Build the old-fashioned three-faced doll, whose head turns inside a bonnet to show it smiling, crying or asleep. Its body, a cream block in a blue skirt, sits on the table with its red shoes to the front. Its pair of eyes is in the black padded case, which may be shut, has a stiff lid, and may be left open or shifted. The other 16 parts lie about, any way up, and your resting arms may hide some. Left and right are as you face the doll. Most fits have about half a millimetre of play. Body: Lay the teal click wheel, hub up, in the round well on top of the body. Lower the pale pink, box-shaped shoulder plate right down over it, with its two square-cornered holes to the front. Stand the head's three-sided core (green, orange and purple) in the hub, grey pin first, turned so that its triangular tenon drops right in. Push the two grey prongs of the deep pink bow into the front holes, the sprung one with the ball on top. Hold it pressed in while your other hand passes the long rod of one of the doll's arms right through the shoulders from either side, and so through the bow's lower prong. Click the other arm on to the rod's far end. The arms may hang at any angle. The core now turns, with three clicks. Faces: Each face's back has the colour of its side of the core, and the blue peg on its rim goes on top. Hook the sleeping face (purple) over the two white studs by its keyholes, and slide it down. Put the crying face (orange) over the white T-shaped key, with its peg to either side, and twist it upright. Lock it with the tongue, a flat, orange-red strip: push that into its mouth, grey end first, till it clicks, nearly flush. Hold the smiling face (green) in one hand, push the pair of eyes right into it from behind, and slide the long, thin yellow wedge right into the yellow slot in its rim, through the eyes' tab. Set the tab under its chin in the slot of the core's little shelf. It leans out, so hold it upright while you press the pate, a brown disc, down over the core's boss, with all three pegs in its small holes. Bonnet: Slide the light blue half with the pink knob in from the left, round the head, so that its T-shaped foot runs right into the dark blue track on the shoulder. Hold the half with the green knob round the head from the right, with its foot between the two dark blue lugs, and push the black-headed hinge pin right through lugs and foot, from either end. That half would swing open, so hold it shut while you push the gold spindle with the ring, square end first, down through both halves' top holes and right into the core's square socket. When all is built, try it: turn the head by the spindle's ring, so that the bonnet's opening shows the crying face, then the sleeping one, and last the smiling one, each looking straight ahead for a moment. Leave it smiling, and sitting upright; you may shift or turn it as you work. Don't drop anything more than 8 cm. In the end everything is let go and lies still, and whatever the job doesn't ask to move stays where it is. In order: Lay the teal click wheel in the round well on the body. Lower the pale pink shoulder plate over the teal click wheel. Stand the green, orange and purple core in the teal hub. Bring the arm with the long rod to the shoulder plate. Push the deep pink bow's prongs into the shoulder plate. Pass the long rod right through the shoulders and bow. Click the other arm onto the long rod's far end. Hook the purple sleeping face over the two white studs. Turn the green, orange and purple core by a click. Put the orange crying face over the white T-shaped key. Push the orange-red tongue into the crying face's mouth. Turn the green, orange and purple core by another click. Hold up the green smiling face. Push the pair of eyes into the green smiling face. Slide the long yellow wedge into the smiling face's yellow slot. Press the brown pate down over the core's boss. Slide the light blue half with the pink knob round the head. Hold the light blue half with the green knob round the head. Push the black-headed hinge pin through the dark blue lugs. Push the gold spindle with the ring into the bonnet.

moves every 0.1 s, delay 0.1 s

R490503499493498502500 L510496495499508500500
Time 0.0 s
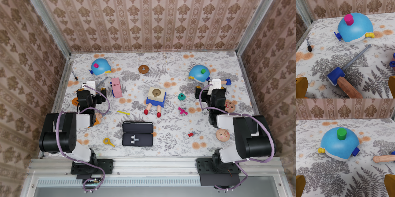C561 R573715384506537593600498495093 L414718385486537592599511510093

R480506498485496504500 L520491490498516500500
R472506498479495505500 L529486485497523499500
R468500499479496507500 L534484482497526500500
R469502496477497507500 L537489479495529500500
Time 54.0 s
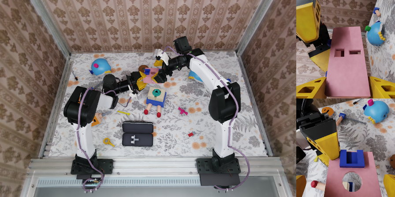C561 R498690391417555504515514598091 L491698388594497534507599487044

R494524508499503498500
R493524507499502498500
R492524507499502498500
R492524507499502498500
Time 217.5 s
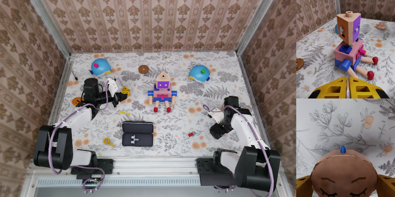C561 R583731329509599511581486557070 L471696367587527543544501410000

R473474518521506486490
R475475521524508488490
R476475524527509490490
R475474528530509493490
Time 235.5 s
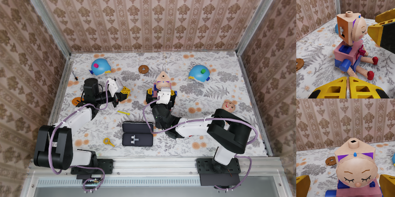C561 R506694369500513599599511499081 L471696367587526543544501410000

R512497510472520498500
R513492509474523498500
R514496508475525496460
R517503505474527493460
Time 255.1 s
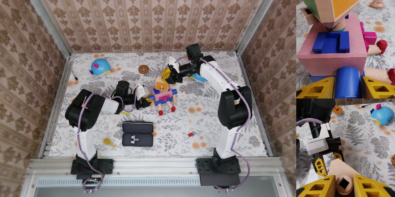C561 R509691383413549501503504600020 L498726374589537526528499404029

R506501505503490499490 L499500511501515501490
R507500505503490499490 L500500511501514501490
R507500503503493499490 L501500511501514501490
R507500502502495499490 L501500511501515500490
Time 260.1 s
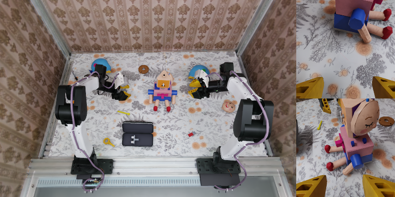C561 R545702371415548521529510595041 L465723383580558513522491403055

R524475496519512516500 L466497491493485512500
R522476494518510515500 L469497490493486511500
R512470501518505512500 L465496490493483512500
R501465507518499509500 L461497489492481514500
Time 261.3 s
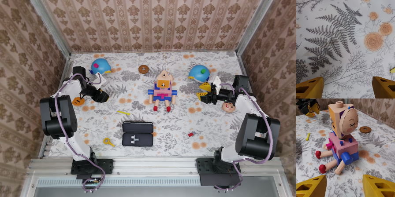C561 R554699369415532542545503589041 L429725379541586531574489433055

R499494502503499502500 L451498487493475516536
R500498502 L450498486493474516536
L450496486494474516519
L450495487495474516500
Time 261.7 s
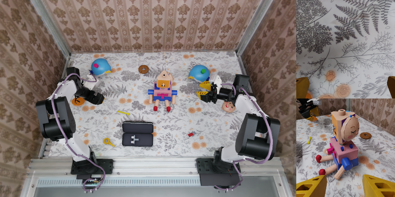C561 R554696369413528541543500590041 L415727376522593530588494453091

R501502500 L452493489496476516500
R501502499 L457491490497478515500
R501502499 L462490492498481514500
R501502499 L473489496499486511500
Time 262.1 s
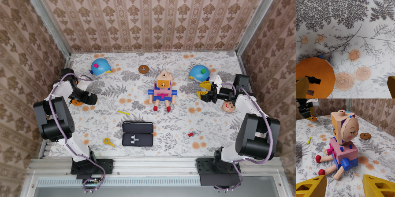C561 R554696369413528541543500590041 L403728373506596527596502473091

R500502499 L475488498500488510500
R500502499 L477488499501489509500
R500502499 L477488499501490509500
R500502499 L478489499501491509500
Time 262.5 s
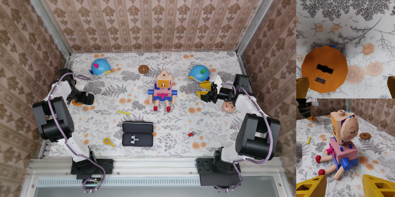C561 R554696369413528541543500590041 L398728372498597524598507482091

R500502499 L480489500501492508500
R500502499 L481490500501492508500
R500502499 L481490500501492508500
R500502499 L482491500500492508500
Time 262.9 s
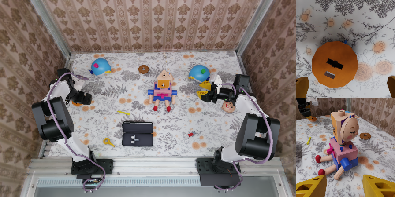C561 R554696369413528541543500590041 L395727371493597523599510487091

L485491501501493507500
L487492501501495506500
L489493501501496505500
L490493501501497505500
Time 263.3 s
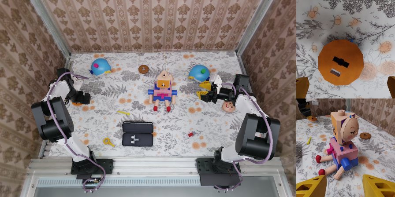C561 R554696369413528541543500590041 L393727371490597523599513491091

L490493501501497504500
L491493501501497504500
L492494501501497504500
L495495501501498503500
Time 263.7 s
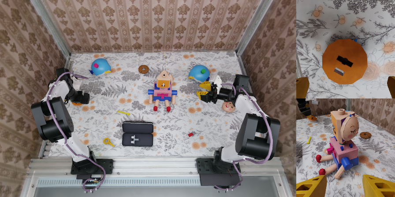C561 R554697369413528541543501590041 L391726371488597523599514493091

L498497500
L499497501
L500497501
L501497501
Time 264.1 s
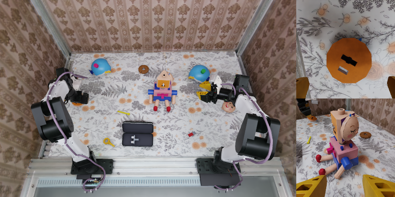C561 R554697369413528541543501590041 L390726371485596522598516494091

L501497501
L501497501
L501497501
L501497501
L501497501
L501498501
L500498500
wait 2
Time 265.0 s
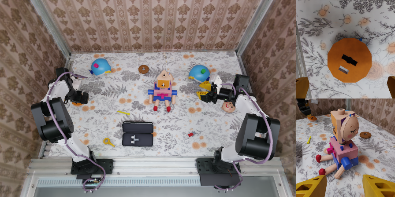C561 R554697369413528541543501590041 L390725371485596523598517494091

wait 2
L501510503
L501519505501502499500
L501519505
L500523505
L501527503
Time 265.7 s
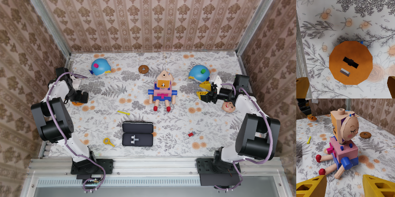C561 R554697369413528541543501590041 L390725372484596525598517495091

L500531502
L500534502497502499500
L501529501497502499500
L501528501498502499500
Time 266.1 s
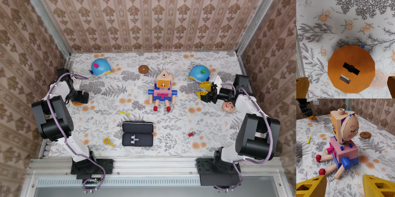C561 R554697369413528541543501590041 L389728373484595526598518495091

L501526500
L501528500498502498500
L501529500497502498500
L501529500497502498500
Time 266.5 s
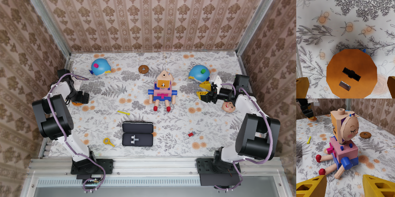C561 R554697369413528541543501590041 L389731374484595526598518495091

L501529499497502499500
L501526498497502499500
L501523497497502499500
L502521497497502498500
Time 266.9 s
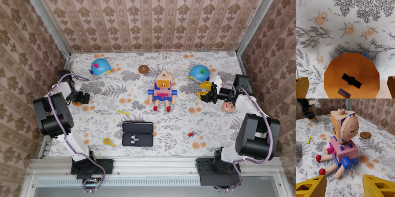C561 R554697369413528541543501590041 L389733375484595526598518495091

L502521496497502498500
L502521496497502498500
L502521496497502499500
L502518496497502499500
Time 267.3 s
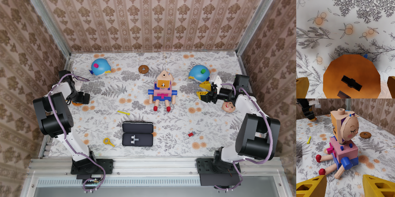C561 R554697369413528541543501590041 L389735375484595525598518494091

L501510498
L500502501
hold
hold
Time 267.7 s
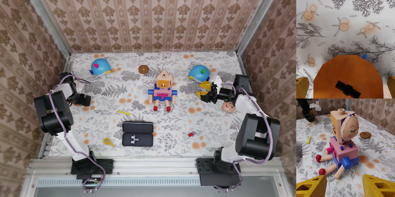C561 R554697369413528541543501590041 L389738374485596524598517493091

hold
hold
L501500499500499499460
L501500499500499499460
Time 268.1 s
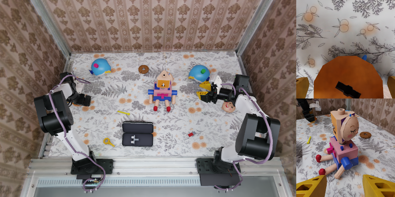C561 R554697369413528541543501590041 L389738375485596524598517492082

L500500499500499499460
L500500499500499500460
L500500499500499500460
L500500499500499500460
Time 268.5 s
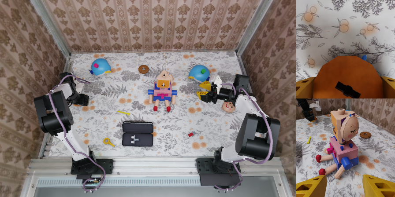C561 R554697369413528541543501590041 L389738375485596524598517493070

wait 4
R487504495493500501500 L501485499
R474508489485501503500 L501470499
R476507490486501503500 L501470499
R472506492485503504500 L513465508504498496490
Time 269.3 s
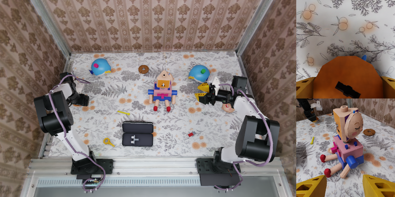C561 R552698367413530540544507590041 L389738374486596523598516492070

R474506495484506504500 L525465518509497492490
R476506496486506504500 L526468520509497491490
R476504498486507505500 L535474523510497488490
R477503500486508506500 L540478525511496486490
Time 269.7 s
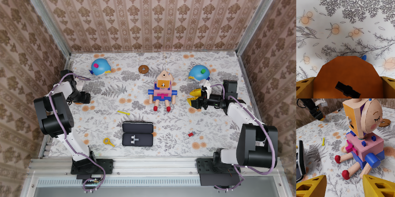C561 R542701361412533535544525586041 L393734375490596525599511496070

R476503499487508506500 L539481524512495486490
R475501499488508507500 L543481524512495484490
R475500500488509509500 L545482526513494483490
R477499502490509509500 L542483523512495483490
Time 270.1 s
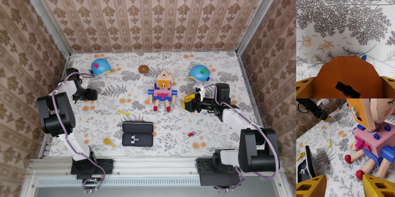C561 R534705357412534533546544577041 L405733380503595530600496501070

R476497502490509510500 L546483521511495482490
R475495503490510511500 L547482521511495481490
R477494503492509511500 L545481520510496482490
R477494503492509512540 L547480518509497481490
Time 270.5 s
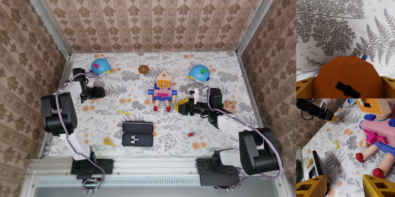C561 R526708353411533532546560566041 L418734383517592535598480506070

R477494504491509514540 L549479517508497479490
R478495505492508513532 L546480515508497481490
R478497504491508514511 L549479512506498480490
R477495504491508515506 L550478511505498479490
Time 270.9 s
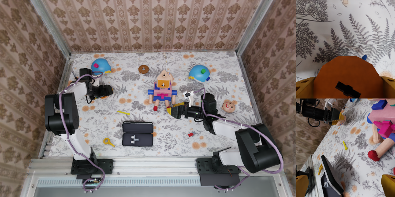C561 R519710350410529533542573554088 L431733385531587538593463509070

R479494504493507515500 L546477511505499480490
R479493504492507516500 L548477507504500479490
R479491504492507517500 L550477504503500478490
R480490503494506516500 L546478503503500480490
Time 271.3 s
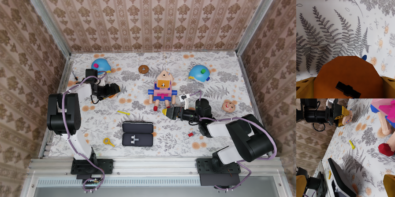C561 R513713347408524532536584540091 L443732385545581538584448512070

R487487505498506513500 L548476501501501479490
R493484508503506509500 L549473500501502478490
R497484509505505507500 L544473501501502480490
R497488507505503505500 L546474496499503480490
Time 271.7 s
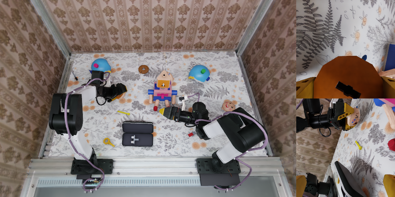C561 R509713346407519533530590533091 L454731383556575536575436515070

R497491506504503503500 L548473493498504479490
R497494505504502503500 L543475493498504481490
R498495505503502502500 L544474489497505480490
R498495504503501502500 L544472487495505479490
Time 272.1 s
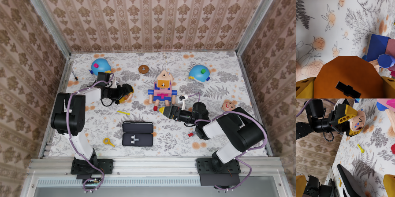C561 R509712348408516535528590533091 L467728379570566529563425520070

R499494503503501501500 L539474489496505482490
R499495501 L540472485495507481490
R499498501 L541471482494508481490
R499498501 L535474484495507483490
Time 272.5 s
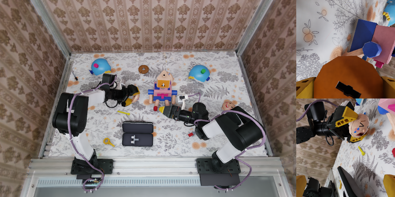C561 R509711348408514536527590535091 L477725374579557522551418526070

L537473479493508483490
L537472476491509482490
L532474480493509484490
L530473478493510485490
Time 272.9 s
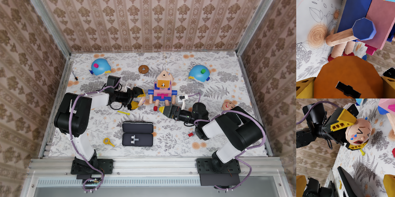C561 R509711348408514536527590535091 L486722367587548511542416533070

L527474479493509486490
L526476477492510486490
L521479482495508489490
L518479485496508490490
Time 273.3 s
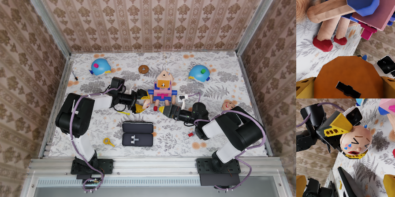C561 R509710348408514536527590535091 L493719361592539501536416540070

L516480486497507491490
L515482485497508491490
L514483486498507492490
L513483488499507493490
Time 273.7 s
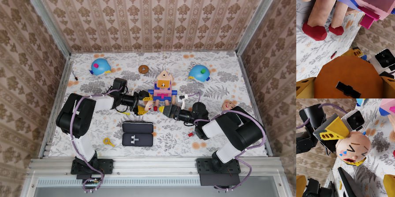C561 R508710349408514536527589536091 L496717357594535496533417545070

L512484489499507493490
L512484489500507493490
L512484488500507493490
L511486490500506494490
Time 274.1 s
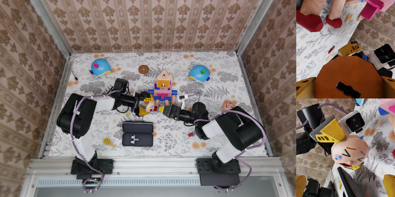C561 R508711349408514536528589535091 L498716355594532492532418547070

L509487492501505495490
L507487495502504495490
L506488496503504495490
L506488496503504495490
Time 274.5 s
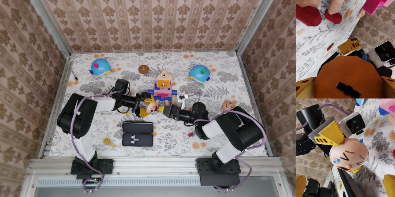C561 R508710348408514536528589535091 L498716353595530490531418549070

L507488497503504496490
L506489497503504496490
L504491499503502497490
L502492501503501498490
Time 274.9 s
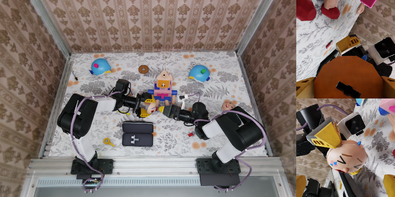C561 R508710348408514536528589535091 L500714352595528487531417547070

L501494502
L501495502
L501496502
L501496502
L501496502
L501496502
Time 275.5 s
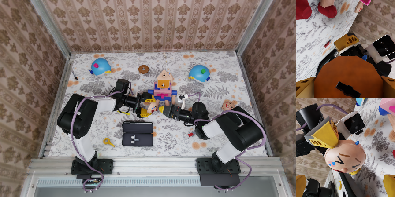C561 R508710348408514536528589535091 L500714352595527487530416546070

L501497502
L501498502
hold
hold
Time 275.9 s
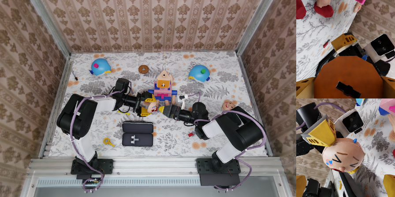C561 R508710348408514536528589535091 L500713352596526487529416545070

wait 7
R492501502501499501500
R484501505501498501500
R481502507
R484505509
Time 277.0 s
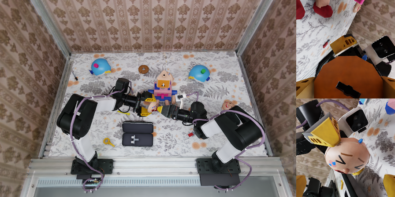C561 R505709348407513534526589537091 L500712353596526487529416545070

R488507509500501500500
R489507509
R493507507
R494507507
